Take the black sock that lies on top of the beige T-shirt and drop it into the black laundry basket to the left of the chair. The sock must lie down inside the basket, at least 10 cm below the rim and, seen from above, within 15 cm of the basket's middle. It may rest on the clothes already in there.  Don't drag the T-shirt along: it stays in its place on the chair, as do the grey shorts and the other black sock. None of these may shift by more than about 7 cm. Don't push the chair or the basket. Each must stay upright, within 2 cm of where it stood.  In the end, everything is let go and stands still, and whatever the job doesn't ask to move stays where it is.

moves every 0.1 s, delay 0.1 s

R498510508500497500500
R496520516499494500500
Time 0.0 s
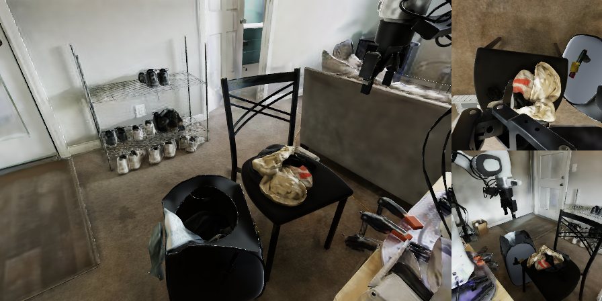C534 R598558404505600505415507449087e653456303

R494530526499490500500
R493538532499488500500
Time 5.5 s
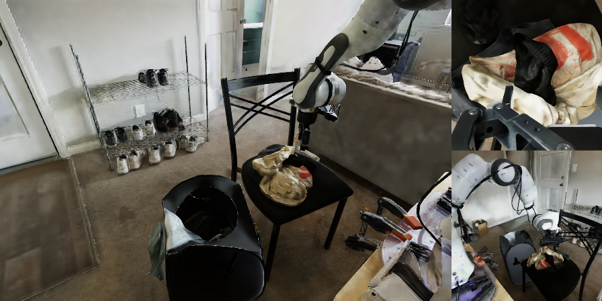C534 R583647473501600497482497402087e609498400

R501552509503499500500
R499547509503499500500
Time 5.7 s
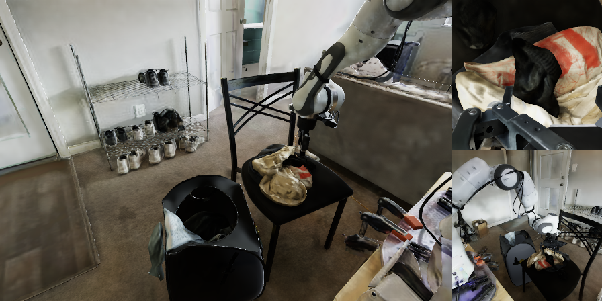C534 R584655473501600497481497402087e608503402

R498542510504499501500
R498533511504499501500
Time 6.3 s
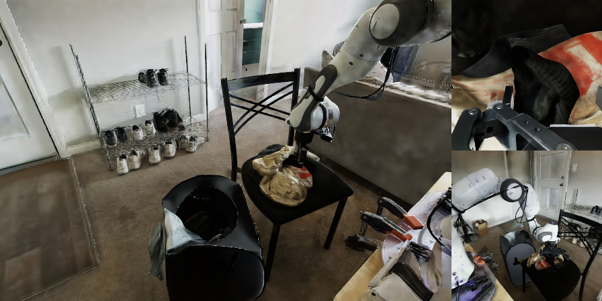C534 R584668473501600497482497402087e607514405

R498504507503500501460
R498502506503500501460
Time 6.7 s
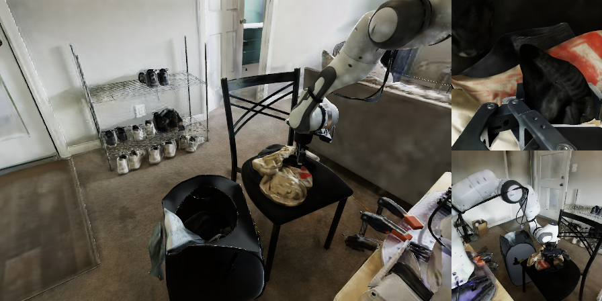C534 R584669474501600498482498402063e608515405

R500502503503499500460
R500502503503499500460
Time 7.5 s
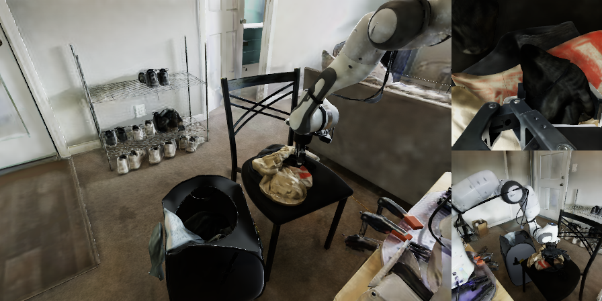C534 R584669475500600500483500401063e608516405

R500491499
R500480499
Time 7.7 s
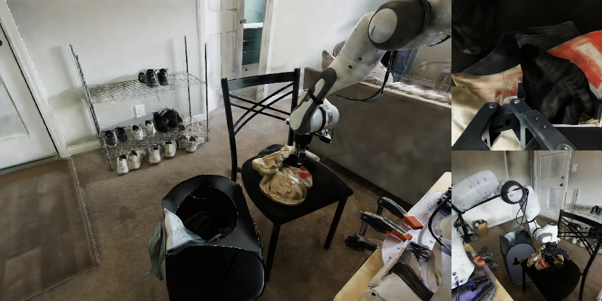C534 R584669475500600500483500401063e608516405

R500469499
R501452498
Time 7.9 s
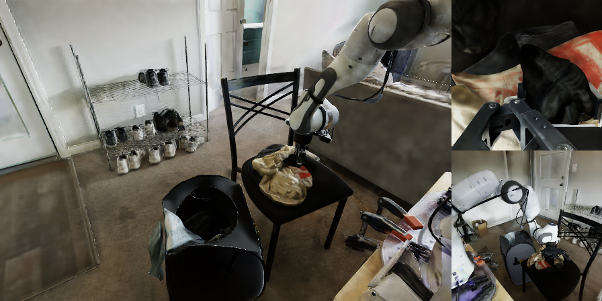C534 R584668476500600501484501401063e608515405

R501437497
R502426494
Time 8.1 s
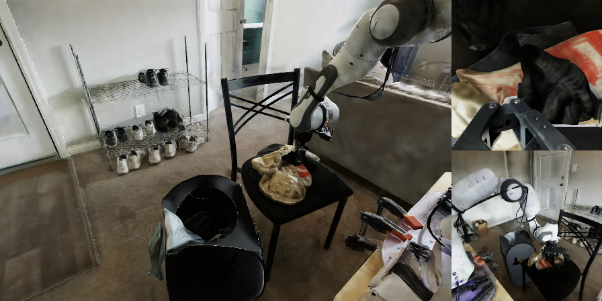C534 R583663478500600503484502401063e608511404

R504422490497501499490
R506432484496501499490
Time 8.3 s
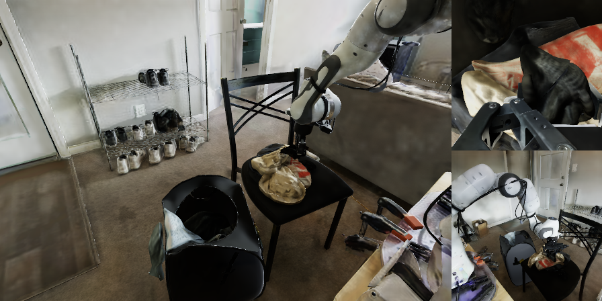C534 R582654480499600505484504401063e609504402

R507443481495501498490
R507462480495501498490
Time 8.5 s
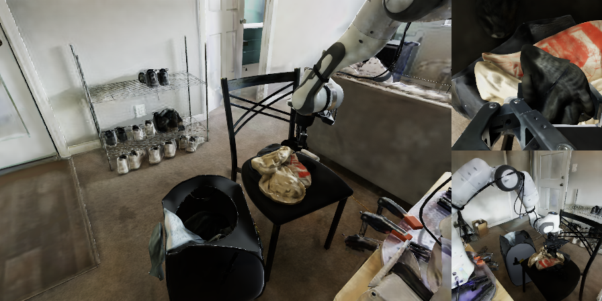C534 R582645480499600505483505401063e610498400

R507476481495501498490
R506486482495501498490
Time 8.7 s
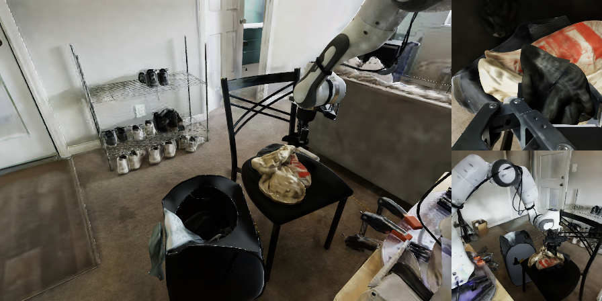C534 R583642479499600505483504401063e610495399

R505490484495501498490
R505490486495501498490
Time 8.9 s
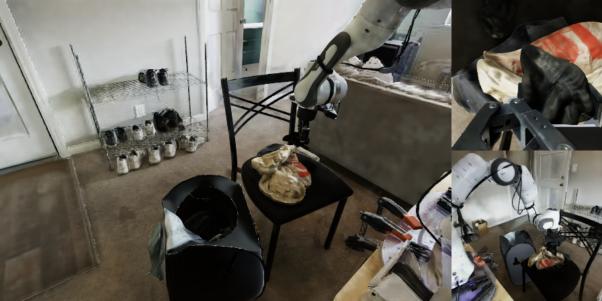C534 R583642478499600504483504401063e610495399

R504489488496501499490
R503489490496501499490
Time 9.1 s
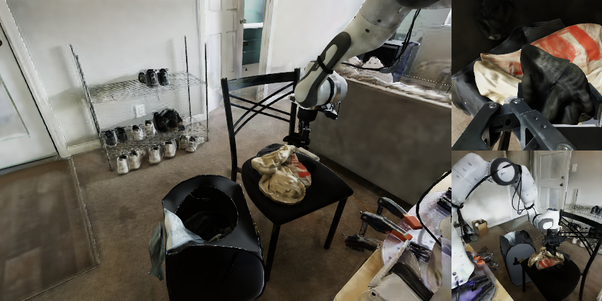C534 R583642477500600502483502401063e610494398

R502491493
R501494496
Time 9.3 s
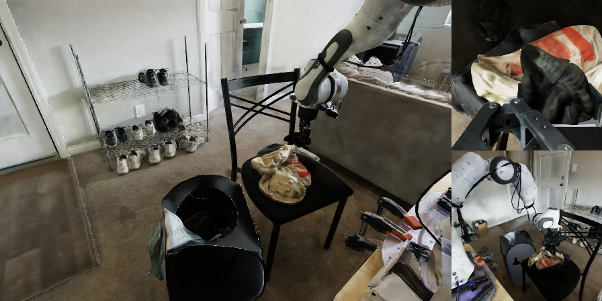C534 R584640476500600501483501402063e611492398

R501499498
R500502500
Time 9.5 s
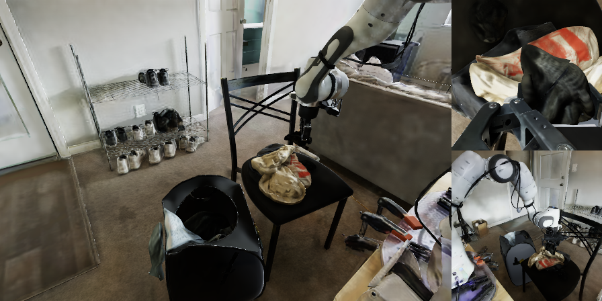C534 R584638475501600500482500402063e611491397

R500503501
R499503502
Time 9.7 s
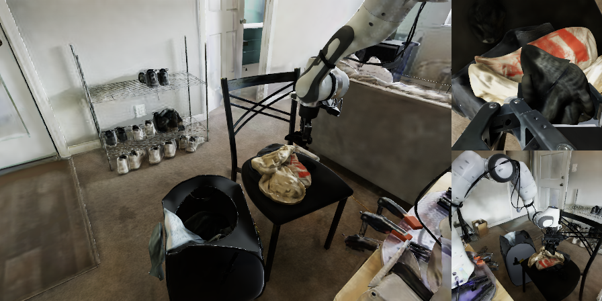C534 R584639475501600500482500402063e611491397

R499503502
R499503502
R499503502
R499503502
R499503502
R499502502
R499502503
R499502503
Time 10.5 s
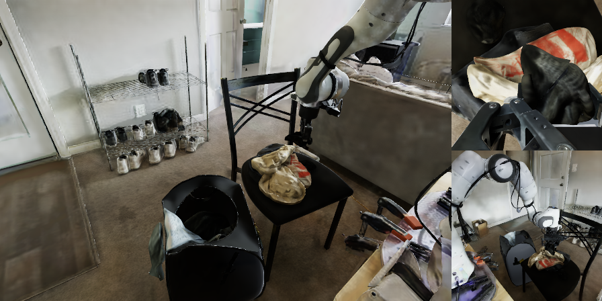C534 R584639474501600499482499402063e611491397

R499501503
R499501504
R499500504
R499500503
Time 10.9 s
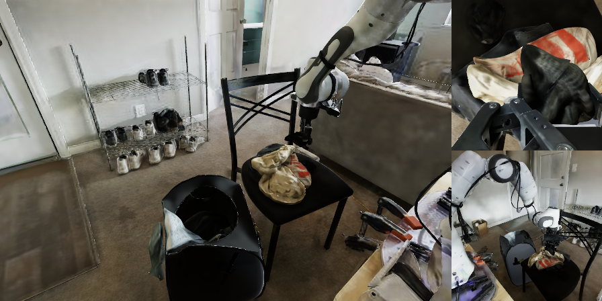C534 R584639475501600499482500402063e611492397

hold
hold
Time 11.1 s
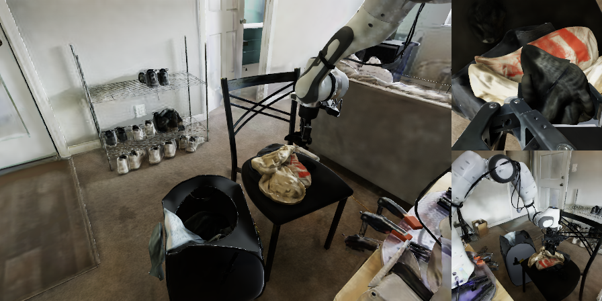C534 R584639475500600500482500402062e611492397

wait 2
R489500493
R478500486
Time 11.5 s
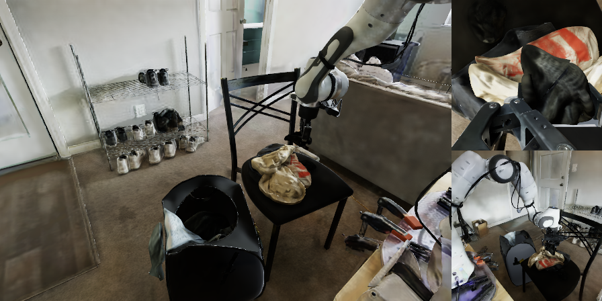C534 R583639475500600500482500402062e611492397

R467500478
R460500473
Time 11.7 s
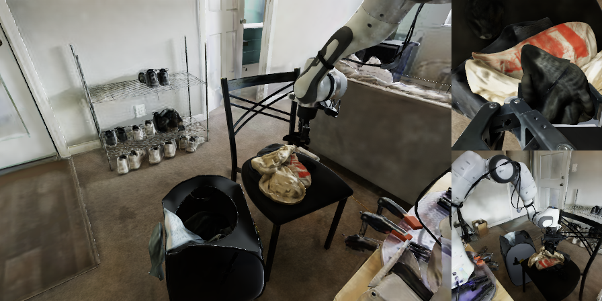C534 R579639473499600499483499402062e609492397

R459500470
R461499469
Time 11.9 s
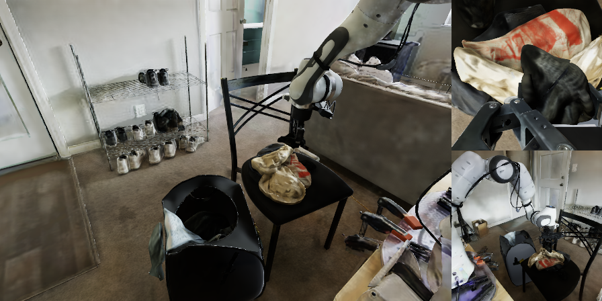C534 R572640470499600499483499402062e607492396

R463498469
R466498470
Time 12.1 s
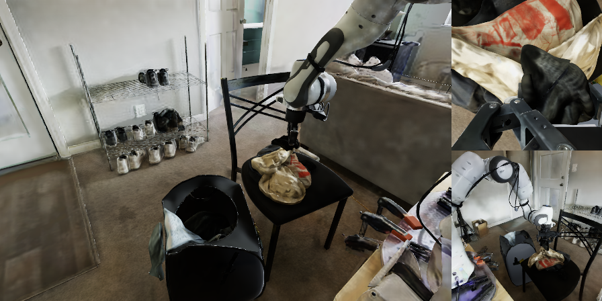C534 R565640466499600499483499401062e603492394

R466497470
R466496469
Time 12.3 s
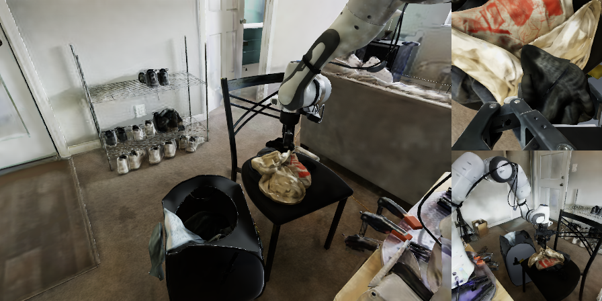C534 R557640461499600499483499402062e600492392

R466496470
R466496469
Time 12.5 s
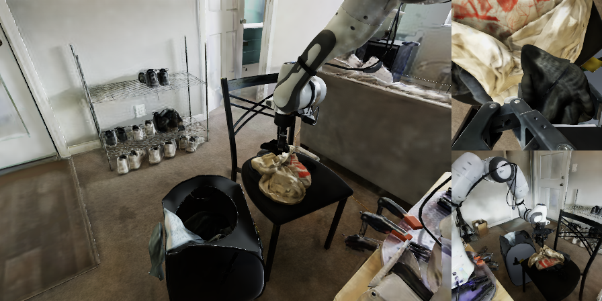C534 R553640458499600499483499402062e597492391

R466496470
R467496471
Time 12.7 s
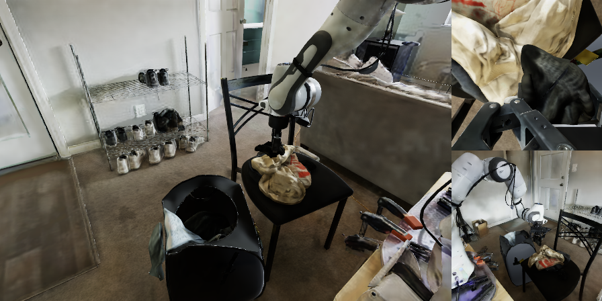C534 R546640454499600499483498402062e595492389

R466496471
R465496472
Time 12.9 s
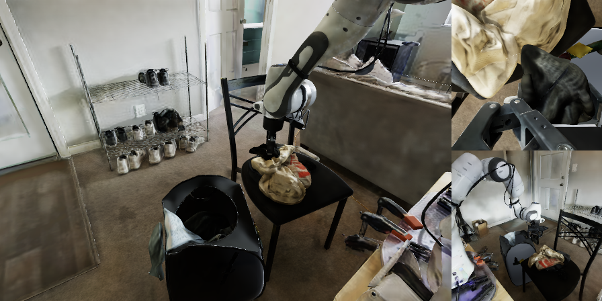C534 R539640448499600499483498402062e591492386

R464496474
R463496475
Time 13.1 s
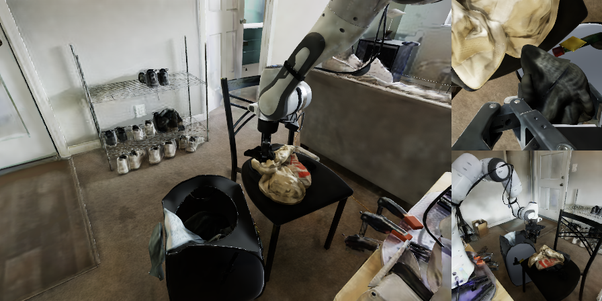C534 R533640444499600499483499402062e589492384

R463497475
R464498475
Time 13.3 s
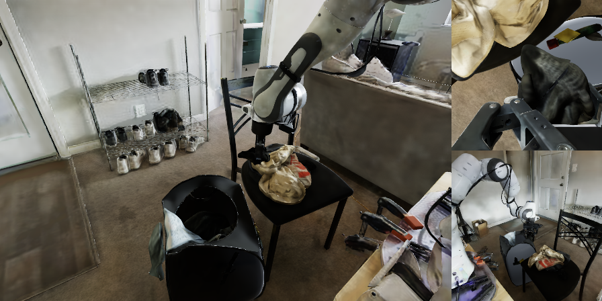C534 R529639442498600499483499402062e587492383

R463500475
R463501475
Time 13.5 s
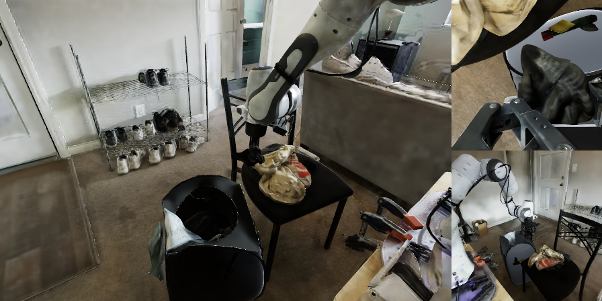C534 R522639438498600500483500402062e584493381

R464501475500500497490
R464501475500500497490
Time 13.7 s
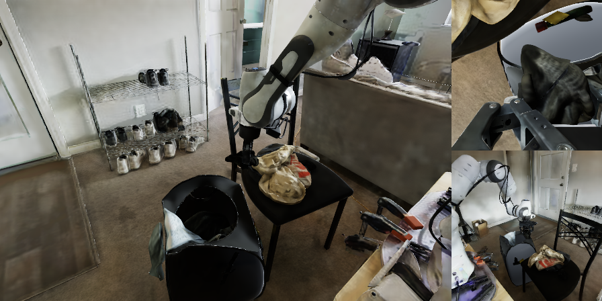C534 R515639433498600500483500402062e581494378

R463501475500500497490
R464501475500500497490
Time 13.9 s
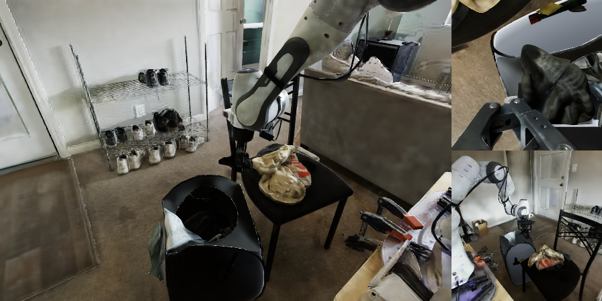C534 R510639430497600500483500402062e579495377

R463504475500500496490
R463508475500500496490
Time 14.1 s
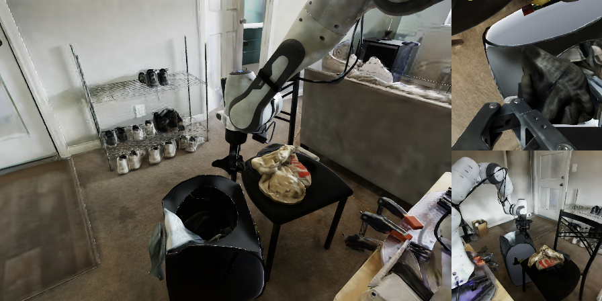C534 R504639426497600500483500401062e577497375

R464510476500500496490
R466518478501501497490
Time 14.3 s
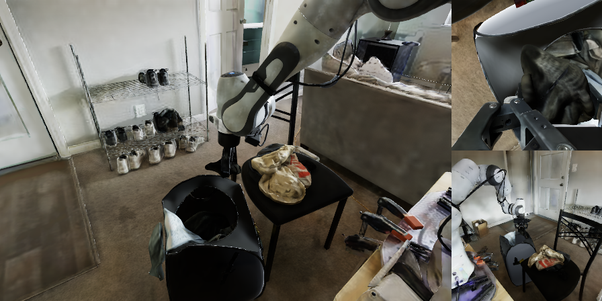C534 R498640422498600500483499401062e574499373

R468525480501501497490
R470529481501500497490
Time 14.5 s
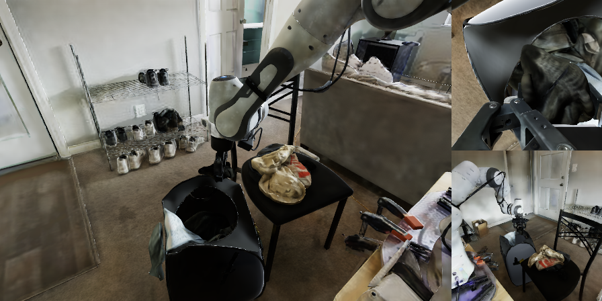C534 R492644418498600500482499402062e571504372

R475537485501500497490
R479542489501500497490
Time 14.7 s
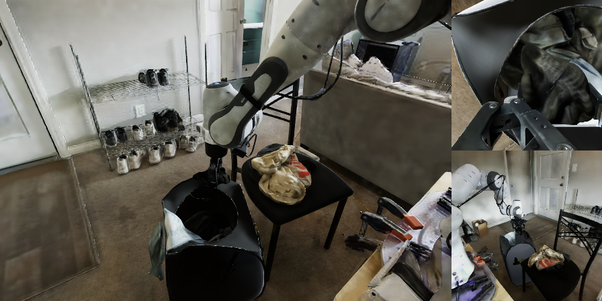C534 R488647416498600500482499402062e569508371

R483545492501500497490
R488548496501500497490
